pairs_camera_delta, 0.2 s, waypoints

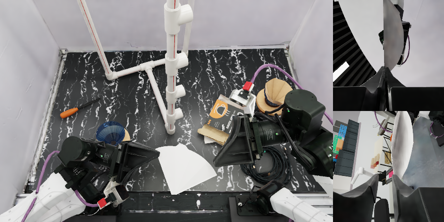R 119 105 577, -98 19 6, 6 0 100, 20. L -31 109 619, 91 23 -35, 35 6 94, 0. Camera 976, -2 -50 -86

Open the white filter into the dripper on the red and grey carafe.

R: position x=-2 y=-4 z=+4 rotation rx=+1.4 ry=-5.2 rz=-2.1 grip=+1 | L: rotation rx=-0.1 ry=+0.0 rz=+0.0
